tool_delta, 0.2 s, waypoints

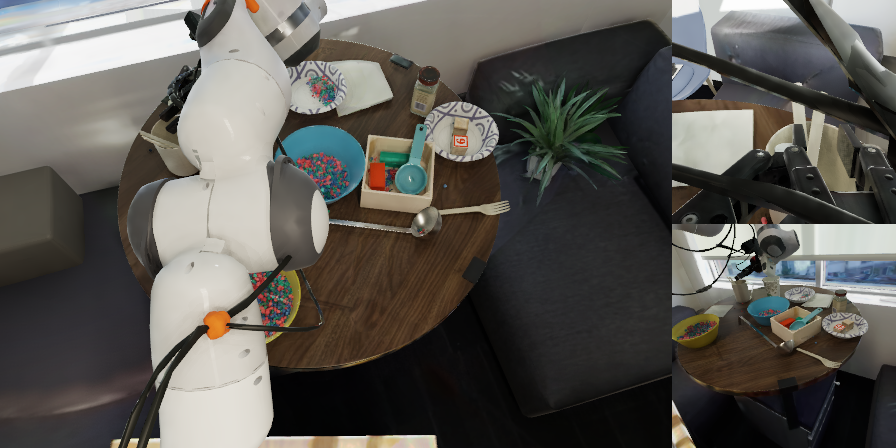R -308 731 580, -78 42 -46, -50 0 87, 30. Camera 861, 0 89 45, 100 0 0

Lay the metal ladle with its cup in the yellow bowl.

R502501498500500500500
